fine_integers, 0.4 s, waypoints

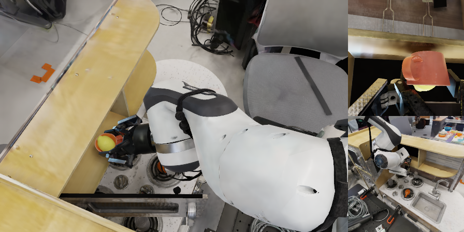R 687 69 286, 83 25 -50, -30 96 -1, 57. Camera 377 313 1044, 21 -45 -87, -91 -42 0
68706,6919,28649,-3177,20773,1755,5716

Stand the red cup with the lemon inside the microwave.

72848,7437,28767,-2999,20632,1774,1788
